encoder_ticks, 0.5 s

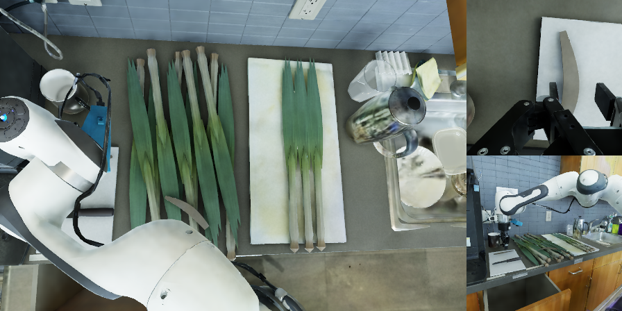R joints 10 52 30 -68 -26 113 -44, 659 369 181, 0 0 -100, -99 10 0, 44. Camera 489 141 998, 15 -16 -97, -16 -98 14
2162,2639,2390,1271,1757,3335,1549,44

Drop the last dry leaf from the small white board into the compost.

2169,2644,2382,1281,1766,3333,1535,44
